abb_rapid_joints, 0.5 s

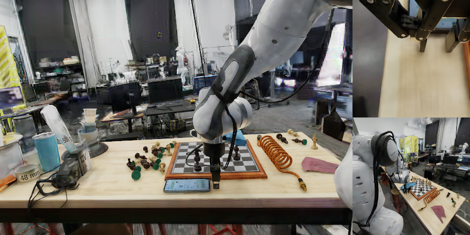R joints 12 -2 7 -148 1 147 -49, 419 144 13, 0 1 -100, 92 -39 0, 33. Camera -217 432 441, 94 -25 -24, -28 -95 -10
MoveAbsJ [11.5,-2.3,7.3,-148.1,1.3,146.9,-49.3], vmax, fine, tool0;
g_MoveTo 33.1;

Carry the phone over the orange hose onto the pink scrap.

MoveAbsJ [13.3,0.5,8.3,-144.7,0.4,146.1,-45.6], vmax, fine, tool0;
g_MoveTo 33.6;
